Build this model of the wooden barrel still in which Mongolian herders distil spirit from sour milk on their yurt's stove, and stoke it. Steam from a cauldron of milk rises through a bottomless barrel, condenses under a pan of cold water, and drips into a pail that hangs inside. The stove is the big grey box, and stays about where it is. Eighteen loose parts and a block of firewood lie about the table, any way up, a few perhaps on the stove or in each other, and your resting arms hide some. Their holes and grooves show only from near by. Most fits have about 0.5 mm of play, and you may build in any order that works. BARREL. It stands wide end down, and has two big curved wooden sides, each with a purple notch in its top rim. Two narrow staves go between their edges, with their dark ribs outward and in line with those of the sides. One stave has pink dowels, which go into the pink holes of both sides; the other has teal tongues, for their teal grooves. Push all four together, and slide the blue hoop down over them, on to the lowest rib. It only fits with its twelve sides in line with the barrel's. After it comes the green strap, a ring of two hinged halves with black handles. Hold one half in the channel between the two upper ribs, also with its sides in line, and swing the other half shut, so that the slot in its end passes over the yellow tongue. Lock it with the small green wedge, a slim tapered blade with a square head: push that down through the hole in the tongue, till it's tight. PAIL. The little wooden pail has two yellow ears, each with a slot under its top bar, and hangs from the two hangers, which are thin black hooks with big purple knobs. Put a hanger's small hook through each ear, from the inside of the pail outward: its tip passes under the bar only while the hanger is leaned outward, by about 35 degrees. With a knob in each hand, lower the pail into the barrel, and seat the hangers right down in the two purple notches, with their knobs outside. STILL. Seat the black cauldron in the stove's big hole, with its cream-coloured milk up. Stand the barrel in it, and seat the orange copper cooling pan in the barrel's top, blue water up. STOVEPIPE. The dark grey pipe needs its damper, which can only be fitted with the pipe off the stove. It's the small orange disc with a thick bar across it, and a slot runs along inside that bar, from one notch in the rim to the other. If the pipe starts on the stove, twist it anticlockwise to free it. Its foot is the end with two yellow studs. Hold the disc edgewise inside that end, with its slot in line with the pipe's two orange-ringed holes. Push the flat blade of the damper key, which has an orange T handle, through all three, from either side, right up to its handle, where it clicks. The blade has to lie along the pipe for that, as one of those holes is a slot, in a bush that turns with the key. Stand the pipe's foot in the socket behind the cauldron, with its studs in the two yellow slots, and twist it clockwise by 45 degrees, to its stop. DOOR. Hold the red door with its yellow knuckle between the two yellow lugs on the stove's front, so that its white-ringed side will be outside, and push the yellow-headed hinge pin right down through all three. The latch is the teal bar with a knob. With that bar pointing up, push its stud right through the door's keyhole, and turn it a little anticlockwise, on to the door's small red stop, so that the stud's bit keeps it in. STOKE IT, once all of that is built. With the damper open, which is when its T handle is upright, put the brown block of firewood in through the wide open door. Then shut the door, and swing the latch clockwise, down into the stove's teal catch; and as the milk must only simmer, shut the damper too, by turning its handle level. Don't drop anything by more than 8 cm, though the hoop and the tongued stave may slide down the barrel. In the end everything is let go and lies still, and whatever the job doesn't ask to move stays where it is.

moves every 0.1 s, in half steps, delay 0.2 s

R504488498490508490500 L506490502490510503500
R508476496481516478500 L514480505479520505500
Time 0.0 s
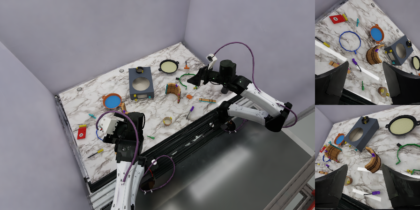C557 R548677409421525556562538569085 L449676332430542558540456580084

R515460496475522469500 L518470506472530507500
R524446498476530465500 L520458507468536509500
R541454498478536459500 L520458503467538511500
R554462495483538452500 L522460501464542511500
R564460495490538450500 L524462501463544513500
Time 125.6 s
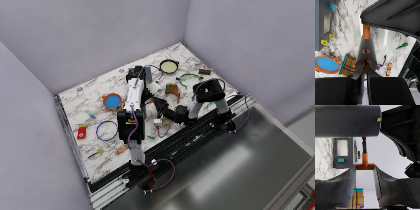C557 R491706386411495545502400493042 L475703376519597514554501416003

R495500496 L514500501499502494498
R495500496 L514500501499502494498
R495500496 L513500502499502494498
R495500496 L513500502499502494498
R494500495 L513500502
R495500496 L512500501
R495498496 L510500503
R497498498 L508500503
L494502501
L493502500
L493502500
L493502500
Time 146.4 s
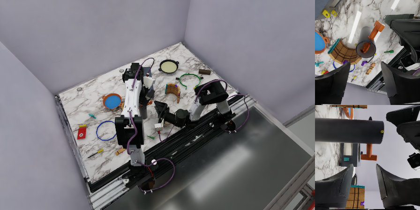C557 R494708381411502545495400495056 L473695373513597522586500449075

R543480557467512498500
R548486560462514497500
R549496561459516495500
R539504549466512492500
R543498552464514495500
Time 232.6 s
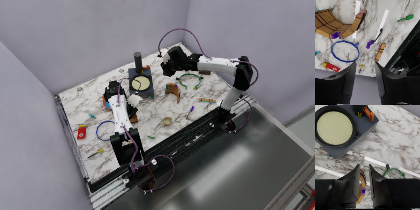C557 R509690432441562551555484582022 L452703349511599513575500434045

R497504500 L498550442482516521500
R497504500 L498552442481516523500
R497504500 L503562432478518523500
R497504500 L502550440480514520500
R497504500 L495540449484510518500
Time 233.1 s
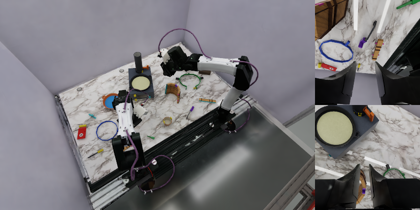C557 R509690432441562551555484582022 L455713339501600502568501427045

R499504502 L495534456487510518500
L497534453487508518500
L499532454486508515500
L497526458488504513500
L496522462489504512500
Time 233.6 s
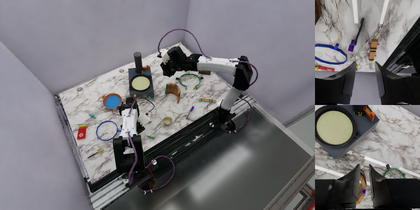C557 R509691432441563551555484582022 L456721333493600495562501421045

L496520462489502512500
L497518460489504512500
L497518460487502510500
L496516462488502509500
L495512466488502509500
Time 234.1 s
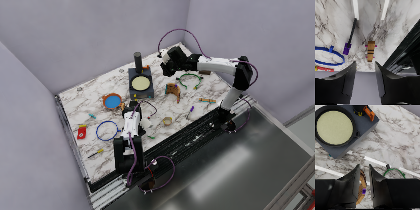C557 R509691432441563551555484582022 L456724330488599493559501419045

L494510468490502507500
L495508469491502506500
L495506469491500506500
L495506469491500506500
L495504469491500506500
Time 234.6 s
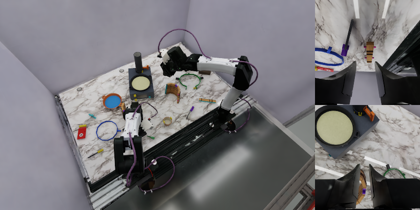C557 R509691432441563551555484582022 L457725329486599493558502419045

L496504472491500506500
L497502480493500502500
L498500486493500502500
L500498490
L500498493
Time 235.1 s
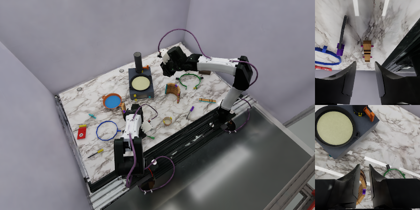C557 R508690432441562551555484582022 L456726327484598490558502419045

L501500496
hold
hold
hold
L497512500
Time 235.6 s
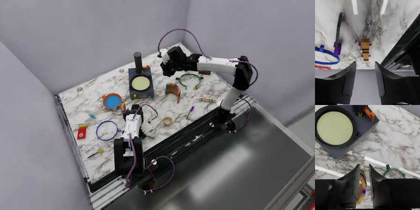C557 R508690432441562551555484582022 L456726325484598488558500419045

L496522499
L492532497
L492538501
L491532508
L490526513
L491522516506502499500
L492520514
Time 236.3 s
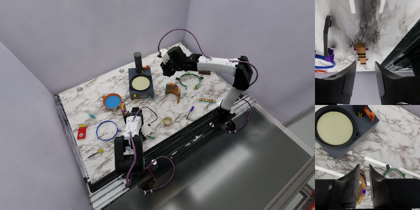C557 R508690432441562551555484582022 L456730323484598486559498419045

L492520511
L492520511
L492520511
L492520511
L493520510
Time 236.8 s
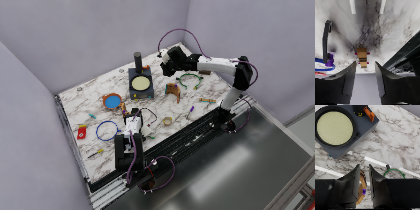C557 R508690432441562551555484582022 L455733323484598486560499420045

L493520510
L493516510
L493512510
L493508510
L493506510
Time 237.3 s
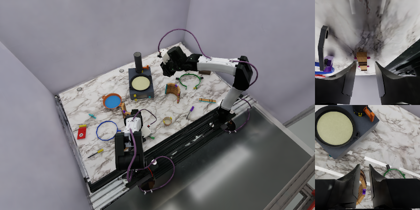C557 R508690432441562551555484582022 L455736323484598486559498420045

L494506508
L494506508
L495504506
L496504505
L499502504
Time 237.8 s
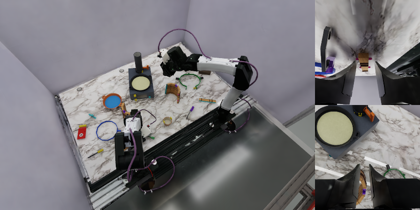C557 R508690432441562551555484582022 L454736324484598488559499419045

hold
hold
hold
L501502498
L500502500500500500463
L501502498500500500463
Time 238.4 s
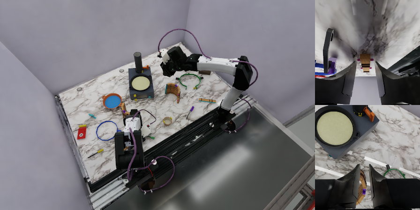C557 R508690432441562551555484582022 L454737324484598488558500419045

L502502501500500500475
L500502503501500498491
L500502503501500498491
L502502501501500498491
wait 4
R494470485496500512513 L502470507503498500490
R487440470494498525513 L503438512506496499490
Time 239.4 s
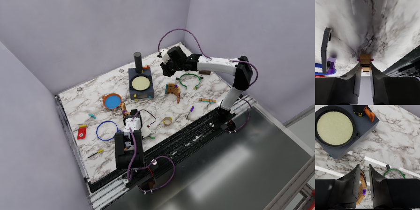C557 R508690432441562551555484582022 L454737324484598488558499419019

R481412456491496538509 L513406540517486498490
R476384445490496547500 L521382565527476497490
R472372437489494554500 L532378578532468494490
R468378436487492558500 L538386573530462490490
R468400442486490552500 L540398560527462487490
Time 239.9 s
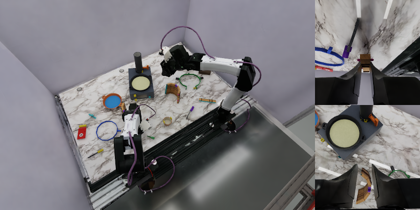C557 R507683428433557548555494583034 L454726332484599497562508422019

R471422446486490549500 L538408553525464486490
R475442449486490542500 L535422543521468485490
R475456449486490539500 L534426545519470484490
R475456449486488542500 L535424551520470483490
R477456451489488542500 L535424553520472483490
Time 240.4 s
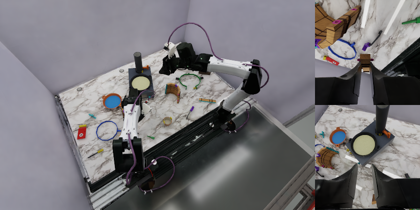C557 R502672419419541542551513585034 L459710346488598514575518436019

R477460451489488544500 L537422557523472479490
R474460448490486547500 L537424557524472478490
R476462452489488544500 L535430553523474479490
R475468449488486546500 L539430559524474478490
R474468448489484549500 L541430563525474476490
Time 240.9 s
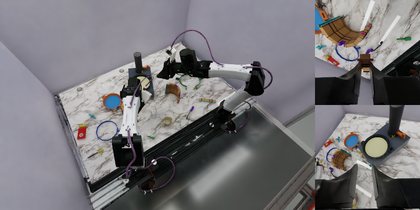C557 R499674412411530534542528586034 L463699357494596526585519450019

R479468452491486546500 L539436559522476477490
R477472451490484547500 L540436564526474475490
R474474448490482550500 L540434570527474473490
R477478453491482546500 L538440566526478475490
R481476466492486534500 L540436577530478473490
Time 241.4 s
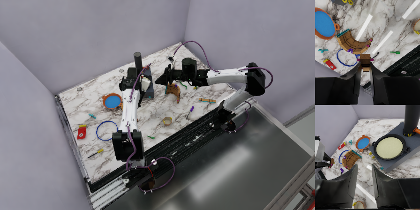C557 R496678405405515526530541586034 L467690368499593536592515464019

R485464479497492525500 L544436582534476471490
R491454486500494520500 L540438574532480474490
R495464486499496514500 L542436584534480471490
R495476486498496509500 L544432588537478467490
R497480488497496508500 L541436583534482471490
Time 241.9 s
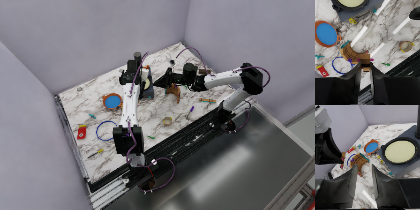C557 R494678401402503521520547586034 L471685379505588547597507477019

R497484490498496506500 L542432584534482468490
R499486494 L542430584534484468490
R500490497 L542428584534486468490
R500492497 L535438563528490476490
R500494500 L534440555527492477490
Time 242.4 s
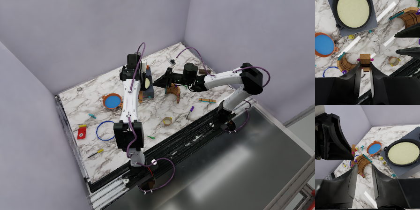C557 R493676400402500520517548586034 L476680391511581558599495488019

R500494500 L533440549525492479490
R502494501 L532438551525494479490
R502494501 L530440550524494481490
R500494500 L528442543523496482490
R502494501 L526444539522496484490
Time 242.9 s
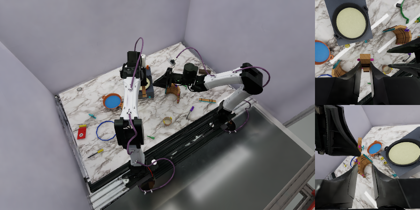C557 R493676400402500519517549586034 L478678399514575564599487493019

R502494501 L525442536521498485490
R500494500 L524442538522498487490
R499498502 L525442536522498487490
L523446529520498487490
L522450524517500490490
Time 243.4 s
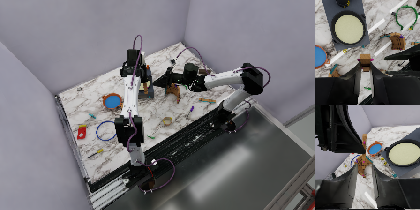C557 R493675400402499519516548586034 L480676403516572568598482495019

L522452521516500492490
L520452520516500492490
L518450519516500492490
L518450519518500493490
L516456515515502494490
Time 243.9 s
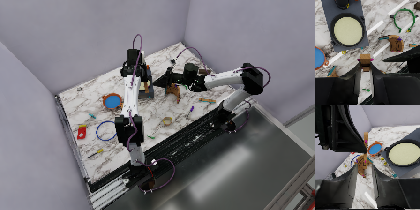C557 R493675400402499519516548586034 L480675404517571569598480496019

L511472508510502497490
L504484501
L500492500
hold
hold
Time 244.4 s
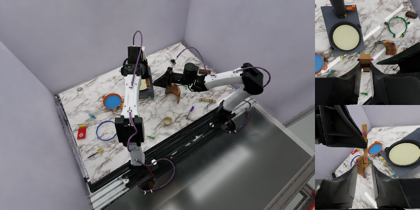C557 R493675400402499519516548586034 L482670406519566573597478494019

hold
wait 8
R489500502
R476500505
R467500508
R464500505
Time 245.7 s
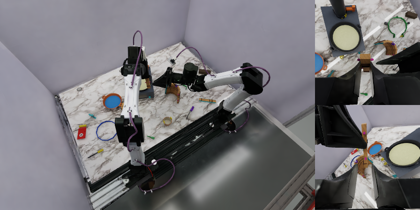C557 R492675400402499519516549586034 L483670407519565573597478494019

R476498499
R483494500
R487492500
R485490504
R483492502
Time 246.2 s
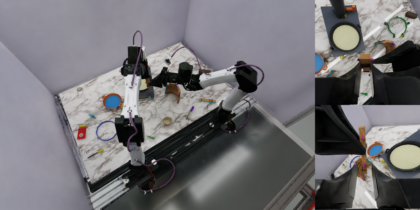C557 R487676401402501518516549586034 L483670407519565573597478494019

R482494501
R482494501
R483494502
R482494504
R489492502
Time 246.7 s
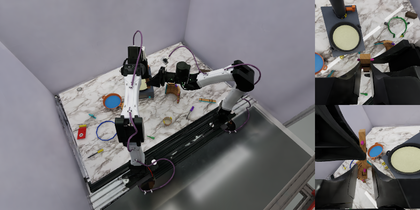C557 R484676401402501518516549586034 L483670407519565573597478494019

R493490502
R499490502
R499490502
R499490502
R499490502
R499490502
R500492500
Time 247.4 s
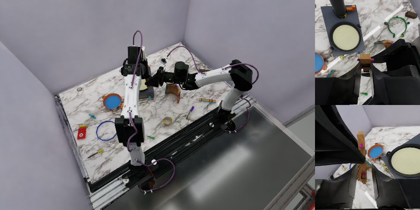C557 R482676402402501518516549586034 L483670406519566573597478494019

R500494500
hold
R500498500500498500466
R500500500500498500466
R501500498500498500478
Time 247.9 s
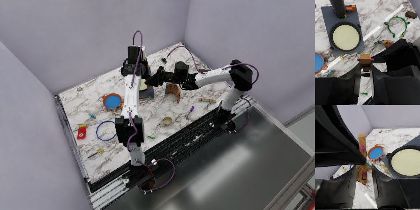C557 R482675402402499519516549586034 L483670406519565573597478494019

R502502501500498500492
R500502500500498500492
R500502500500498500492
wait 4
L500500500500500500515
L500500500500500500515
L500500500500500500513
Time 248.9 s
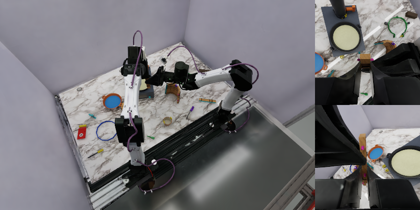C557 R482675402402499519516549586010 L482670406519565573597478494019

hold
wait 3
L498496493
L496490485
L495482476
L493476470
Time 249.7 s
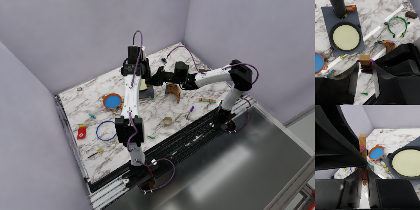C557 R481675401402499518515549586010 L482670406519565573597478494032

L488468459
L486464452
L489472462
L489486474
L493502490
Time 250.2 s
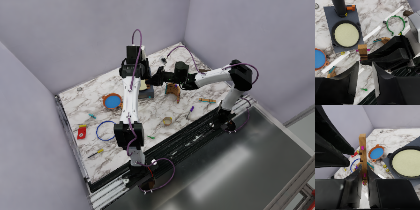C557 R481675401402499518515549586010 L482663400519564574598479493032

L497512498495500496500
L497514500495500496500
L497512500495500496500
L497512500
L499512502
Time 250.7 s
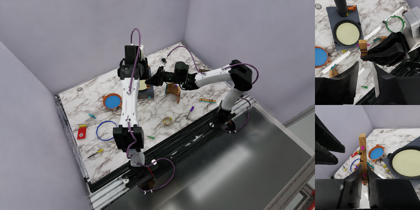C557 R481675401402499518515549586010 L481661398519564574598479493032

L500510503
L500510503
L500510503
L499510504
L499510504
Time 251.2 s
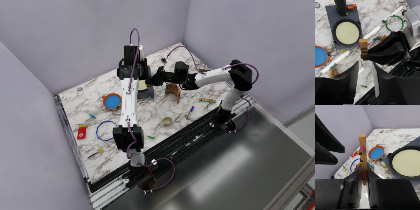C557 R481675401402499518515549586010 L481661397520564574597478493032

L499508504
L499504502
hold
hold
hold
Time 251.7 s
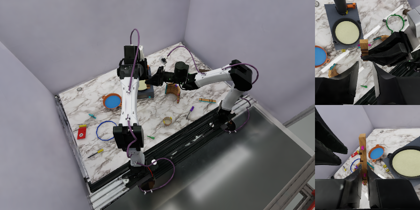C557 R481675401402499518515549586010 L481662398520565573597478493032

R525508483497490500492 L477504481499492502500
R548514469493480502492 L453508463496486505500
R564518458492472504492 L439514448494480505500
R577502450491466508492 L430508436494476508500
R577484443492462514492 L430502430497476510500
R574482440492460514492 L432504434496478512500
R575488436490458513492 L429510435493476512500
